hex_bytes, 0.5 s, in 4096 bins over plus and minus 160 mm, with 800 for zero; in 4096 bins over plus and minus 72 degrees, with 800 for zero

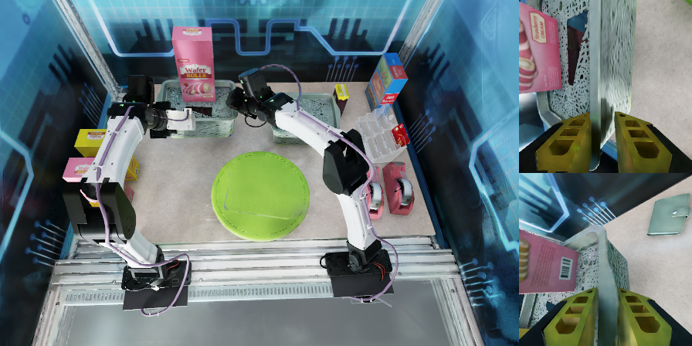R -69 739 676, -52 59 61, 77 64 4, 19. L -249 723 576, 20 81 56, 3 56 -83, 22. Camera 931, 2 87 48, 100 -2 0

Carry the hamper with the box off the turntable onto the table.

6EA988A90811809807FFF69190CAAD81B7FF811FFF
